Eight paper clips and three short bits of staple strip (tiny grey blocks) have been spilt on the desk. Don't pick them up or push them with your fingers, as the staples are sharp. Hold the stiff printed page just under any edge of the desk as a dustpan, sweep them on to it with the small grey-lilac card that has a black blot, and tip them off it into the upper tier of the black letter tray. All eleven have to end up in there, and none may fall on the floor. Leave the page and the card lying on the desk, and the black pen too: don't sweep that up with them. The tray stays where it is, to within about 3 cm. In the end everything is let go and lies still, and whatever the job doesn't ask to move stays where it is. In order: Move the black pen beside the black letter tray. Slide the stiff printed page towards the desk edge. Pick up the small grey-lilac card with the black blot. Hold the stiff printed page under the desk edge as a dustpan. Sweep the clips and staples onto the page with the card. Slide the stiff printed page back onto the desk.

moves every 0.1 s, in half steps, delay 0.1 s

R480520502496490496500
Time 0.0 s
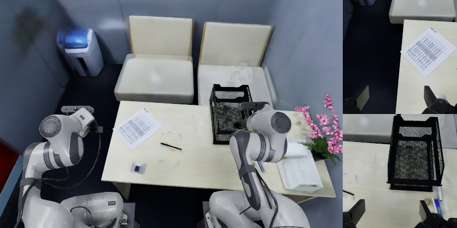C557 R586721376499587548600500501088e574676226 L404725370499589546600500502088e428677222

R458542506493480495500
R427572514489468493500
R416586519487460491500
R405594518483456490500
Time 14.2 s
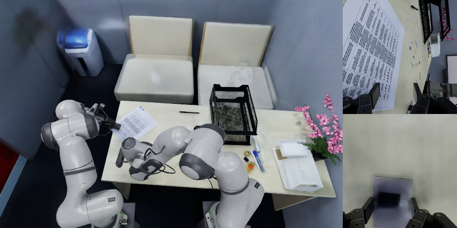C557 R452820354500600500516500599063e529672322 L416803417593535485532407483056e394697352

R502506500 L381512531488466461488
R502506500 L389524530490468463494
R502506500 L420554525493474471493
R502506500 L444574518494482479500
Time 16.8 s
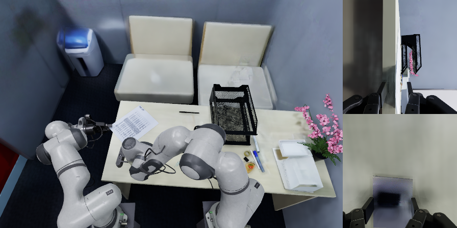C557 R453818354500600500516500599063e530671321 L402818426599500515500400500032e374729350

R556464464 L500500500500500500474
R589492446498494500490 L500500500500500500483
R601500443500492502490 L500500500500500500493
R610498438500494502490
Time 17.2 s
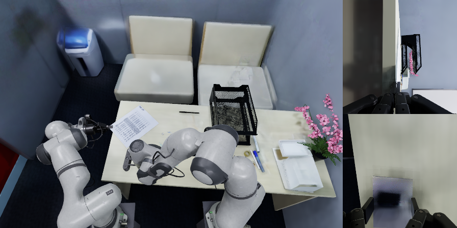C557 R467814346501600500512500599063e539663315 L402818426599500515500400500002e374729350

R608498436500494502490
R595496444500494502490
R583498453500494502490
R551510470
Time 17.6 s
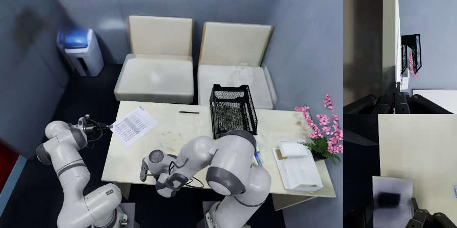C557 R489814334501600500508500600063e548656306 L402818426599500515500400500002e374729350

R527524485
R502526500
R498524502
R494512501
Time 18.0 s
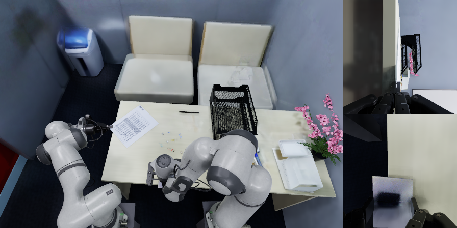C557 R495818331501600499507501600063e548656307 L402818426599500515500400500002e374729350

R496510498
R496506500
R496506500
R496504500
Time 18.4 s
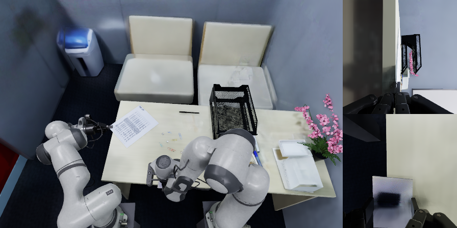C557 R495819331501600500507500600063e547657308 L402818426599500515500400500002e374729350

R498504500
R498504500
R498504500
R498504500
R498504500
R498504500
R498504500
R498504500
R498504500
R498504500
R498504500500498500517 L492482499
R498504500500498500517 L483464496
R498504500500500500517 L459460472500494500498
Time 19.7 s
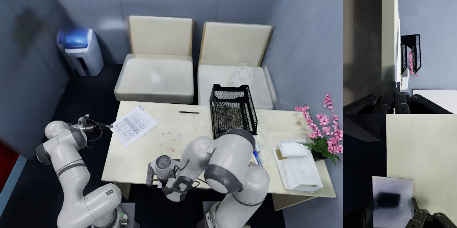C557 R495820331501600500506500600068e547657308 L401816426599499515499400500002e373728349

R494500501500500502508 L444474450498488498498
R496498498512500501500 L420500408497476492498
R500500496524500499500 L410516387497472490498
R503500494542500498500 L397522366495466490498
